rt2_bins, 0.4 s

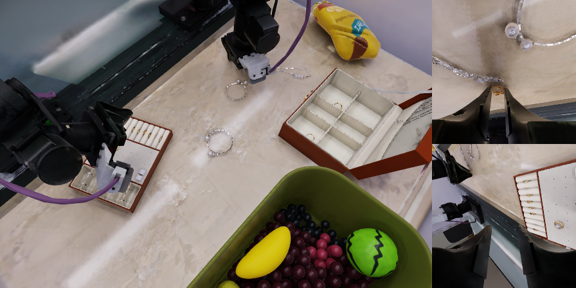R 211 -154 125, 20 74 -64, -5 -64 -76, 39. L 205 215 14, -2 1 -100, -41 -91 0, 19. Camera 543 -255 622, -30 34 -89, 75 66 0

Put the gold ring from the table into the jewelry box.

0 128 128 128 128 128 128 139 131 127 133 128 128 128 212
